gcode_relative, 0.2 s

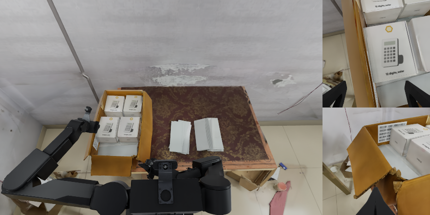R 193 123 266, 36 88 -32, 92 -38 -2, 0. L 414 412 330, 49 -13 -86, -22 -97 2, 75. Camera -105 36 1309, 55 -3 -83, -2 -100 2

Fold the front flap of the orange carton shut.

T1 G91 G1 X-5.1 Y8.6 Z-18.3 A3.6 B-1.8 C1.0 S0.0
T2 G91 G1 X-17.5 Y13.9 Z0.8 A-0.8 B-4.0 C-2.1 S75.2
